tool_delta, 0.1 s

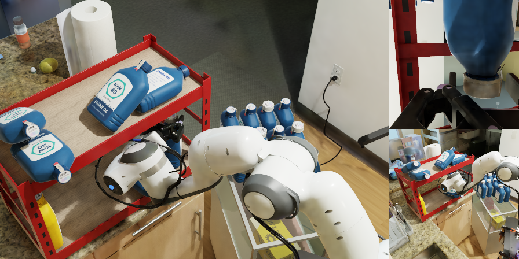R -71 1092 1122, 43 11 90, -90 0 43, 64. Camera 1315, 0 72 70, 100 0 0

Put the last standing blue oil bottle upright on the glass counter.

R499499499501500500459
